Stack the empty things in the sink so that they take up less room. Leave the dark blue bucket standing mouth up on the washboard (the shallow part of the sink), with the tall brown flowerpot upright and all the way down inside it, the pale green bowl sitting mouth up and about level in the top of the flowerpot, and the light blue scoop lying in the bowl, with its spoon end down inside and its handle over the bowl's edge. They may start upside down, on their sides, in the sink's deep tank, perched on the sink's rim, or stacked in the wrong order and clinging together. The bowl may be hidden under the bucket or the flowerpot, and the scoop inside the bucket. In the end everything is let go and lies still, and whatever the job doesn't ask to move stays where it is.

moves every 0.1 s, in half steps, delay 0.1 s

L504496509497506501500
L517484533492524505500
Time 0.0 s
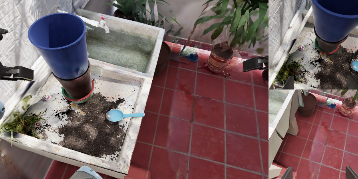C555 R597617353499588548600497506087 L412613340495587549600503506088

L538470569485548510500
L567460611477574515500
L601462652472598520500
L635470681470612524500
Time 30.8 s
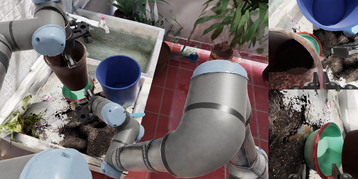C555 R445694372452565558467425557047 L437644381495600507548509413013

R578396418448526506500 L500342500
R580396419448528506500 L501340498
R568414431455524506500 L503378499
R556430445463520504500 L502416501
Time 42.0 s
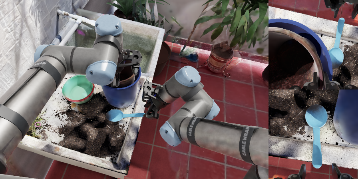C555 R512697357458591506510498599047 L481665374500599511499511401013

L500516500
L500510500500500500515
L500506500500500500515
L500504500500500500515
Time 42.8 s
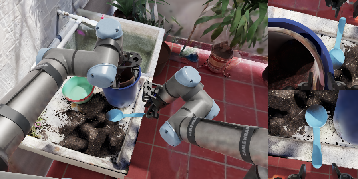C555 R512697357458591506510498599047 L481667374500599511499511401028

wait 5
L501480498
L500464496
L500434496500500500540
L501408494500500500540
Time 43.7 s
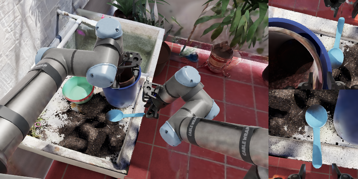C555 R512697357458591506510498599047 L481665374500599511499511401027

L501390494500500500540
L501380494500500500540
L501404494500500500540
L500434496500500500529
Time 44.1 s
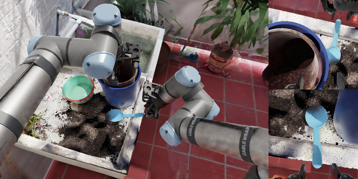C555 R512697357458591506510498599047 L481654373500599511499511401063

L501462498500500500520
L500480500500500500520
L500490500500500500505
L500494500
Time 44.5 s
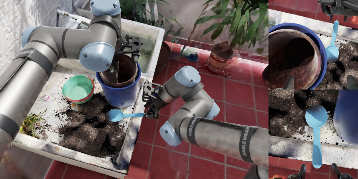C555 R512697357458591506510498599047 L481648373500599511499511401088

hold
hold
hold
hold
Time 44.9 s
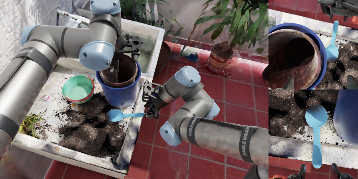C555 R512697357458591506510498599047 L481647373500599511499511401088

hold
L464530534494490499500
L378598597477470496500
L284668649461450491500
L301654633466456491500
L343620598475466492500
L359608575477470491500
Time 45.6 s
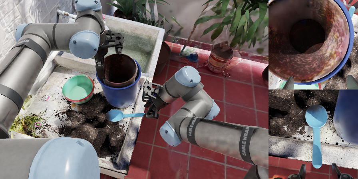C555 R512697357458591506510498599047 L463661386501600500514500401088

L405574546485480494500
L433552530489486496500
L460532516494492499500
L480516507
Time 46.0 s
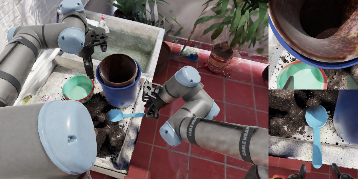C555 R512697357458591506510498599047 L450671393504600493523492403088

L491508504
L495504501
L497504501
hold
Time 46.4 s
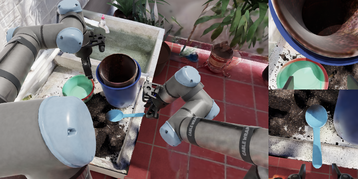C555 R512697357458591506510498599047 L448672394504600492524491403088

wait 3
L488508512497496498500
L454532543490488497500
L406566581482478494500
L354604614475466492500
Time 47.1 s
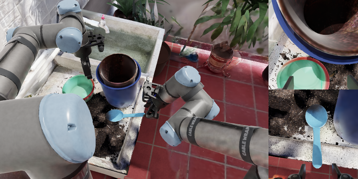C555 R512697357458591506510498599047 L446674396505599491526490404088

L319636626468460491500
L349614599475466492500
L354618583475468492500
L384598559481474493500
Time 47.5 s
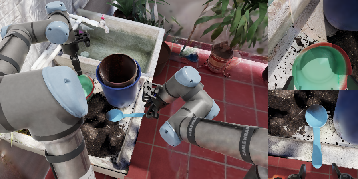C555 R512697357458591506510498599047 L428687409510598481539478410088

L417570539486482496500
L446546524492488498500
L471524513496494500500
L487512506
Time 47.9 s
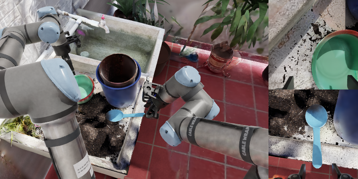C555 R512697357458591506510498599047 L417697415513596475546472416088

L494504503
hold
hold
hold
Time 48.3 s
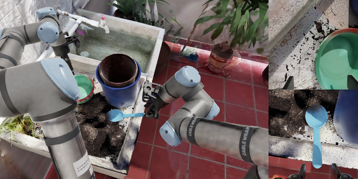C555 R512697357458591506510498599047 L416698415514596475547471416088

hold
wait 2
L502512497500500500460
L504522493500500500460
L506534490500500500460
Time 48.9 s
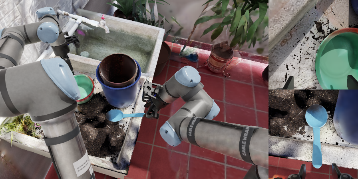C555 R512697357458591506510498599047 L416698415514596475547471416088

L509542489
L510546487500500500469
L510548487500500500484
L508538491500500500493
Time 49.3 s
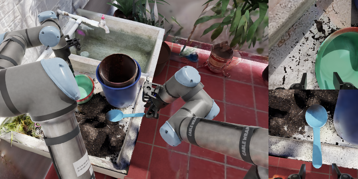C555 R512697357458591506510498599047 L416702414514596475547471416048

L508536491500500500493
L507532492
L506526494501500498460
L505518496499500497460
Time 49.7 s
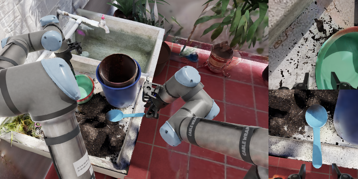C555 R512697357458591506510498599047 L417706413513596475547472416040

L504512498499500497460
L504506498
L501504498500500500476
L501504498500500500487
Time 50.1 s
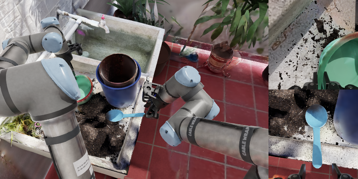C555 R512697357458591506510498599047 L417708413514596475547471416013

L501504498500500500487
L501502498500500500487
hold
hold
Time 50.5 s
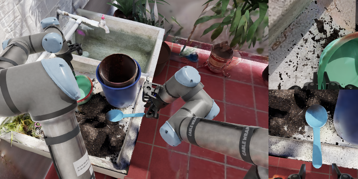C555 R512697357458591506510498599047 L417708413514596475547471416013

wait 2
L501496498
L501492498
L501478498
L501464498
L500438500
L499414502
L499386502
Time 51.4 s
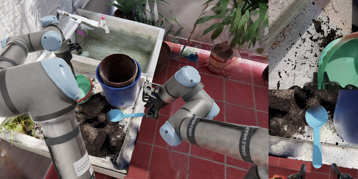C555 R512697357458591506510498599047 L417705412514596474546471416013

L499364502
L499348502
L499338502
L499334502
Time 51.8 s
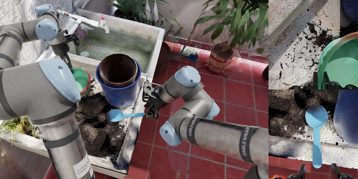C555 R512697357458591506510498599047 L417690412514596474546471416013

L500332500
L500332500
L500330500
L500330500
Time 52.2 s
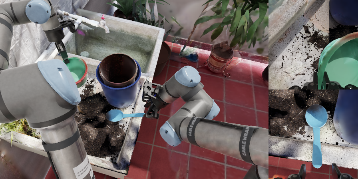C555 R512697357458591506510498599047 L417671413514596474546471416013

L500330500
L501370498
L501412498
L501450498
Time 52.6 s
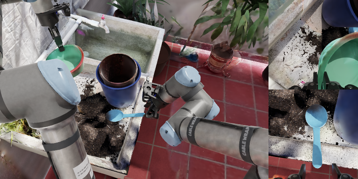C555 R512697357458591506510498599047 L417652413514596475547471416013

L501474498
L500488500
L500494500
hold
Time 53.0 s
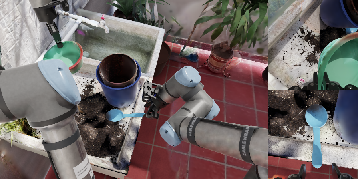C555 R512697357458591506510498599047 L417647413514596475547471416013

hold
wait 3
L532502505
L615502514
L722502517
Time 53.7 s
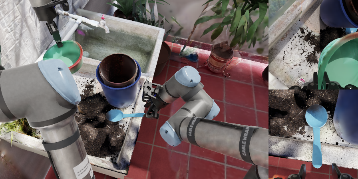C555 R512697357458591506510498599047 L418647413514596475547471416013

L708502513
L772502503497500501490
L708502497
L736502486
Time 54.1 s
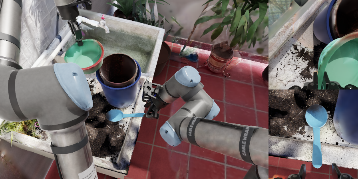C555 R512697357458591506510498599047 L443647415514596475547471416013

L708500481
L659500482
L606500486
L559500491
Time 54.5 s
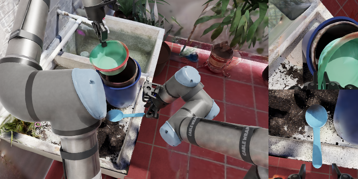C555 R512697357458591506510498599047 L468647413513596474547471417013

L531500495
L515500497
L507498500
hold
